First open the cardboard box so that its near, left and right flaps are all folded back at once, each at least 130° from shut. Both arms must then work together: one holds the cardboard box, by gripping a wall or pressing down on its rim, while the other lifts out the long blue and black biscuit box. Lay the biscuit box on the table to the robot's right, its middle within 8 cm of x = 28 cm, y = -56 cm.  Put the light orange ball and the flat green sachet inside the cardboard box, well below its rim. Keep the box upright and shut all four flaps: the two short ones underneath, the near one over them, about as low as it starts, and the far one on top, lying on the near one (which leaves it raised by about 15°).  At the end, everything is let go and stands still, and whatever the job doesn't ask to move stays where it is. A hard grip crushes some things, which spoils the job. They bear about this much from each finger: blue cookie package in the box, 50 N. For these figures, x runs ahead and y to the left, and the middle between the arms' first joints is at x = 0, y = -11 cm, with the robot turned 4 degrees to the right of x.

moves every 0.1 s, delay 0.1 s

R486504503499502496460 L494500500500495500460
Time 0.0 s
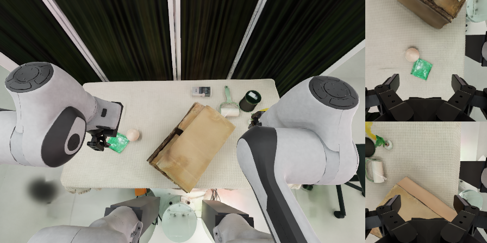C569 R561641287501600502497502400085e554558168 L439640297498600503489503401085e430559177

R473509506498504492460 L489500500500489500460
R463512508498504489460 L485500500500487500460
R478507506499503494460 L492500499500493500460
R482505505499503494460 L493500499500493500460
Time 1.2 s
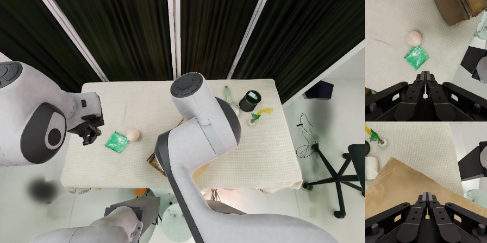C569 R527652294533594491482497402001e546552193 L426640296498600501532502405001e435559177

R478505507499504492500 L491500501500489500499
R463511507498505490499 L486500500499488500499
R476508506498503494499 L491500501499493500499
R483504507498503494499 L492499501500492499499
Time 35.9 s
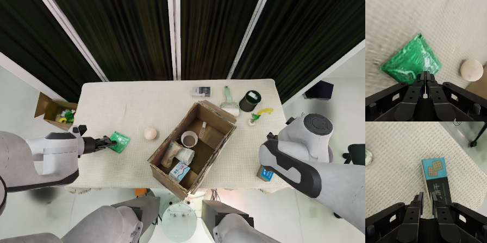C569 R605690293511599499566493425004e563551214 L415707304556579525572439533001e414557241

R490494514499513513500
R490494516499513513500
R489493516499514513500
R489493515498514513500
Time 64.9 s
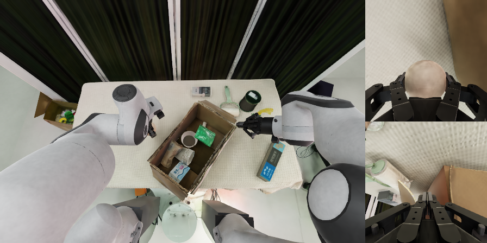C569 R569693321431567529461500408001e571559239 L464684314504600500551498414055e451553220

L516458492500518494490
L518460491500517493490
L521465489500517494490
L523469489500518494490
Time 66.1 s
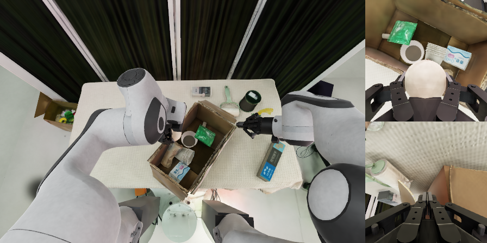C569 R569693321431567529461500408001e571559239 L495661299524596487473494404055e451553202

L530499488500518494490
L529500488500518494490
L526505490500517494490
L525508491501517494490
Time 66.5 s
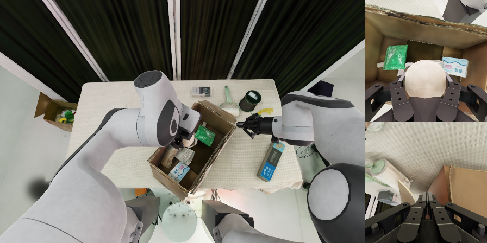C569 R569693321431567529461500408001e571559239 L507662294528594480448497415055e449552206

L521518493501512496490
L521525494500506498490
L516525495500503499490
L511527497
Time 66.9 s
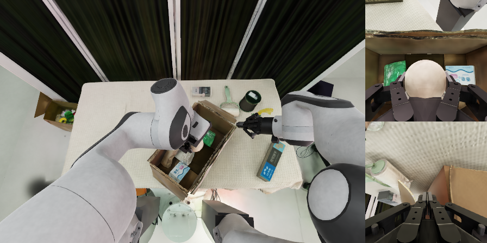C569 R569693321431567529461500408001e571559239 L516670290529593476437499422055e447552216

L507530500
L507537499
L504524501
L503522501
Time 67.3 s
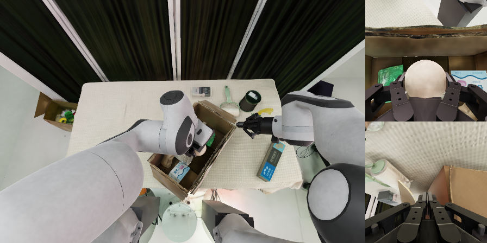C569 R569693321431567529461500408001e571559239 L519683289529592476437499422055e446553228

L505525500
L509537497
L505526500
L502518502
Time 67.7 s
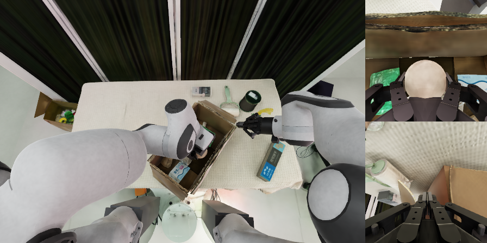C569 R569693321431567529461500408001e571559239 L521694288530592476437499422055e444556241

L504518500
L508525495
L506528496
L503522499
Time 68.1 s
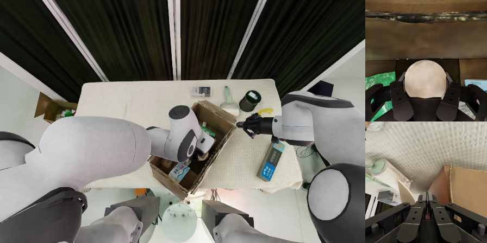C569 R569693321431567529461500408001e571559239 L523703286529593476437499422055e444561251

L504520498
L504513499501500500517
L501505502501500500517
L499498504501500500517
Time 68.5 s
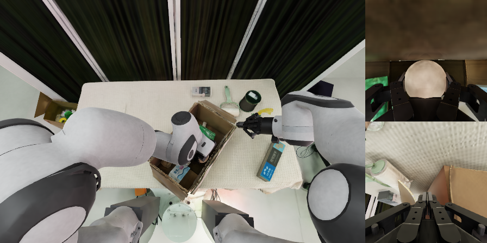C569 R569693321431567529461500408001e571559239 L525708286529593477438500422063e445564257

L499498501500500500509
hold
hold
hold
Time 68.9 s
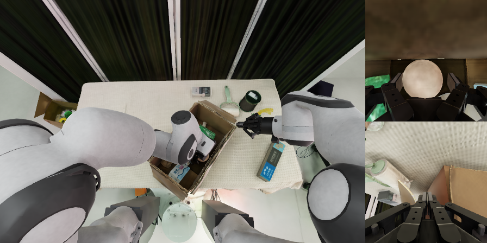C569 R569693321431567529461500408001e571559239 L524708286529593476438500422072e445563255

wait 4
L496485503
L492470506
L486458508e498475452
L486458505e503477447
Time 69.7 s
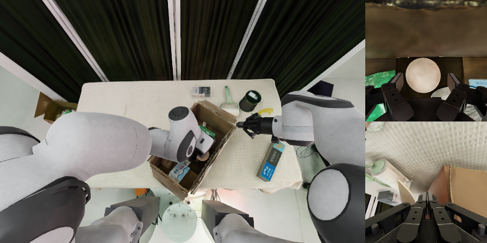C569 R569693321431567529461500408001e571559239 L521698289529593477438500422072e444559246

L485457503
L480455504
L477452505
L479452503
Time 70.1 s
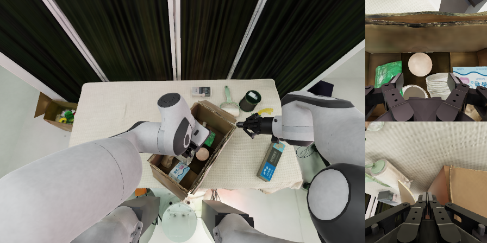C569 R569693321431567529461500408001e571559239 L514679291529593477438500422072e446553224

L480453503
L479453504
L488472503
L497491500
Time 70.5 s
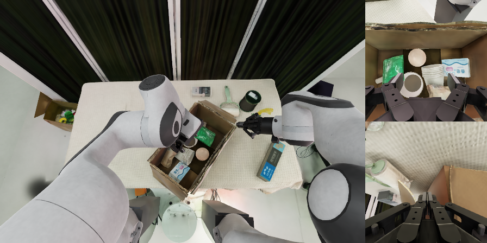C569 R569693321431567529461500408001e571559239 L506662292529593477438500422072e448552208

L502504499
hold
L500498501
hold
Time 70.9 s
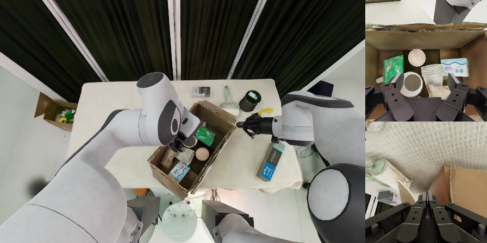C569 R569693321431567529461500408001e571559239 L507663292529593477437500422072e448552207

hold
hold
hold
hold
R496503502 L486500496499498498482
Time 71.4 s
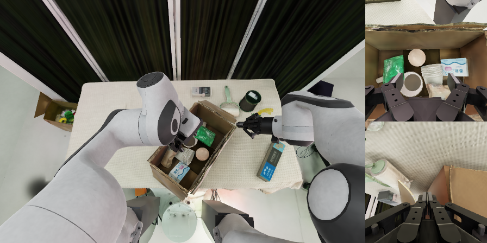C569 R569693321431567529461500408001e571559239 L507663292529593477437500422072e448552205

R492507503 L472499492498496496482
R489510505 L462499490498495494486
R493508504 L478499493499497496500
R495506504 L480500494499498497500
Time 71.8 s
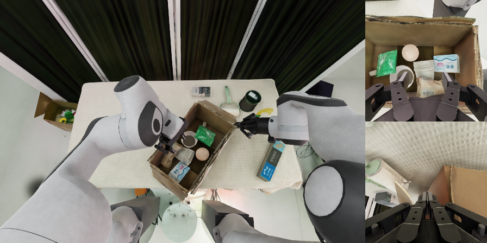C569 R566696322431567528462499408001e571560241 L495662289536590476442501418055e448553199

R494506504 L476499493498497496500
R491509505 L463499490497496494500
R493507505 L476499493498497496500
R495506505 L480499494499497497500
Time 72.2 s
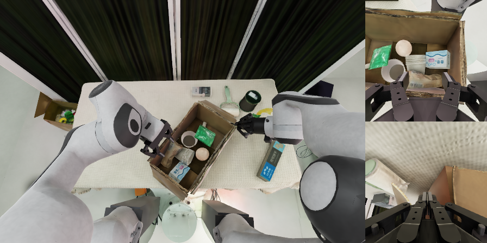C569 R563698323431567528462499408001e570562243 L483662286542587475446501416055e447554195

R494507504 L476499493498497496500
R491510504 L463499490497495494500
R493507504 L474500494498497496500
R502495508502504502499 L479502495499498497500
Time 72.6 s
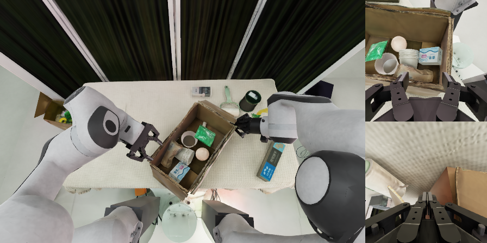C569 R560701324431567528462499408001e570562245 L472662283548584474451501413055e447554193

R509486511503509504499 L476503492498497496500
R510482511503511505499 L463505488497495494500
R504489505502506503499 L475503492498497496500
R502489505502506503499 L484510492499498497500
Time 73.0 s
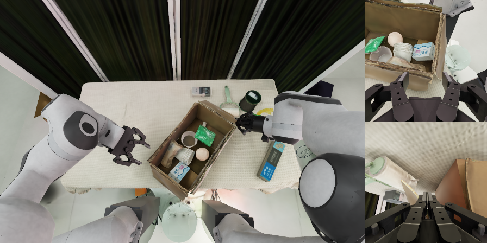C569 R564696328431562538451500413001e571561243 L461663279555580474456501410055e446554194

R505486509502508504499 L485519490498497497500
R508480511503510505499 L476527485498495495500
R505487506502506503499 L483518492499497497500
R504483505503502503499 L494518494
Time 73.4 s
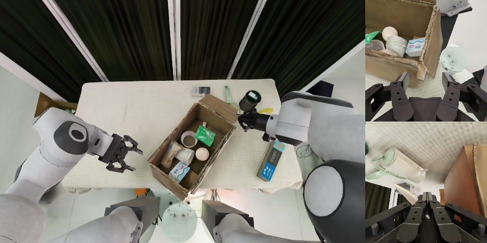C569 R566690331433557548442499419001e571560240 L455671275560576475461501408055e445553198

R504475507503500504499 L499525492500500499500
R509464511504500505499 L497537487499498498500
R506478505502499503499 L497526493
R500481500500499500499 L499521496500499499500
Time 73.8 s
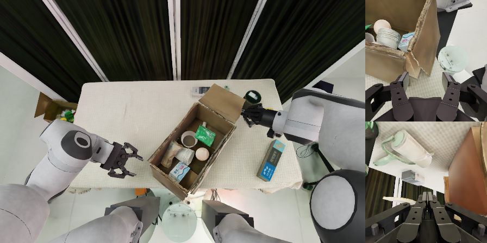C569 R569679334430551550442500418001e570557235 L454682270561575475462500408055e442551205

R496477496498499498499 L502524494
R496464496 L502538488500499498500
R497475497 L502527493
R494484492498500498499 L501522496500498499500
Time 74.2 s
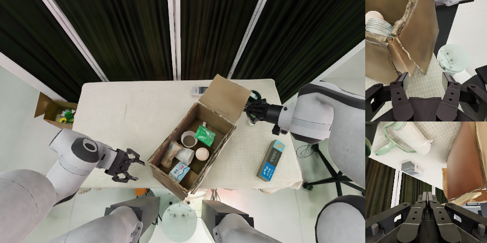C569 R568668333430553549443500418001e566554226 L455693266563573475463500407055e437551215

R490483487496499496499 L501525494
R487471484496499494499 L502537488500499499500
R491478489498500496499 L502527492
R489489485497500496499 L501509501
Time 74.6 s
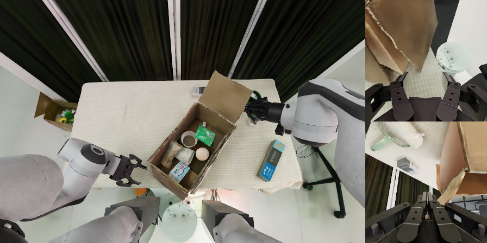C569 R563659328433559546444500417001e561551215 L455704262565572475464500407055e433551226

R485493480496500495499 L500497504
R479484475496499493499 L501498501
R476487473496500493499
R478499472495500493499
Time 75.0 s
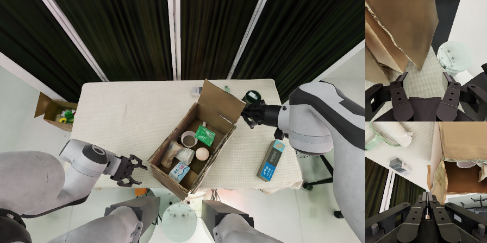C569 R556655320437566541445499417001e556550202 L455703263564573476464500407055e432551228

R479505473496500493499
R479508475497499494499
R480513476498498496499
R483518479498498496499
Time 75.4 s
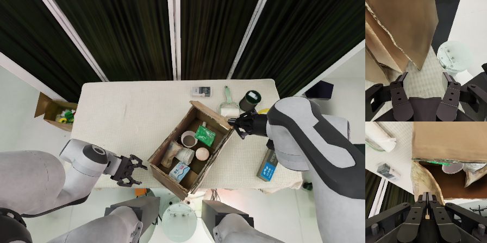C569 R547658309442573536447499416001e551551190 L455703263564573476464500407055e432551228

R490511488499499497499
R492508492500498498499
R493510493
R492513492499498500499
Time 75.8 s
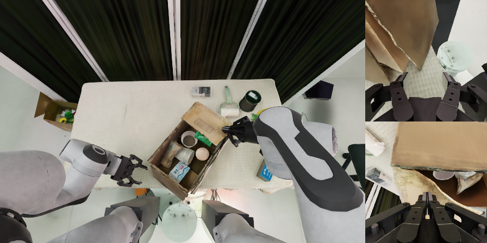C569 R543663304443575533449499414001e550552188 L455703263564573476464500407055e432551228

R494511494
R495507497500499499499
R497507497
R496506497500499499499
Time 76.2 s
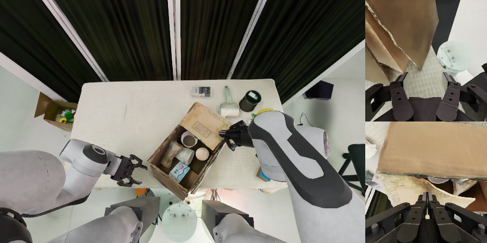C569 R541667302443576532450499413001e550552189 L455703263564573476464500407055e432551228

R496506497
R496506497500499499499
R497506497
R499503499
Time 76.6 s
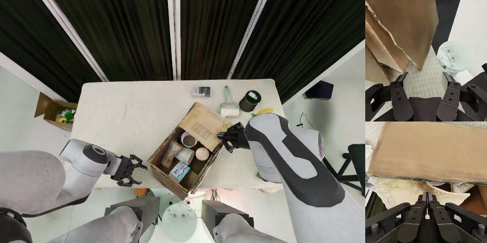C569 R539669300443576531452499412001e550552189 L455703263564573476464500407055e432551228

hold
hold
hold
R509489506501498500540 L505505498
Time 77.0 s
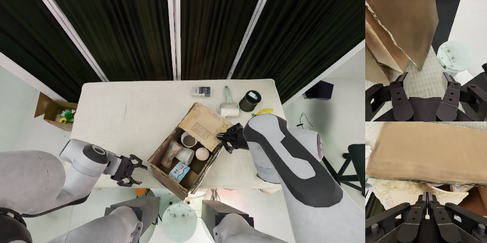C569 R539669300443576531452499412001e550552189 L455703263564573476464500407055e432552229

R517478510500496500540 L511509497499499499500
R519475510500496501540 L512510496
R524489505499493500540 L510509497
R529503502499489500540 L509508498
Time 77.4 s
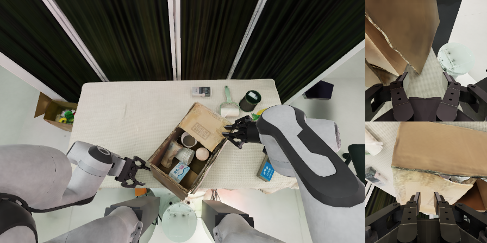C569 R546662303442576528458501409033e552551192 L459707262565572476465500406055e431553234

R537505505499488500540 L511510497
R538504507500488501540 L511512496
R533505504500487500534 L510511497
R528507503499488500525 L509510497
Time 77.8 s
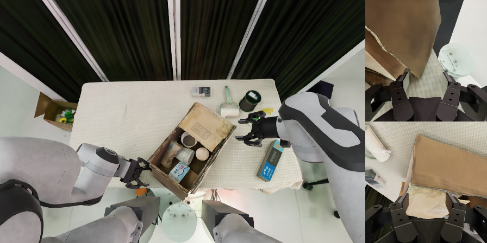C569 R561664305438576517475501403069e558550204 L463711261565572476465500406055e430554239

R526516502499489500516 L500503494500507499500
R521524501499488500506 L491496492499513498500
R517524499500490500500 L487492493498512498500
R510526499500493500500 L487490492498510498500
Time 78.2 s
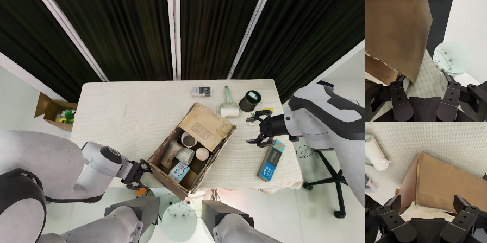C569 R570673305436576506491500400085e564552217 L461711258563570467453500412055e429555241

R503528497500494500500 L488489489498512497500
R499535495499494500500 L487488489497513497500
R499537497500494500500 L486486490497512497500
R499534498501494500500 L487485489497512498500
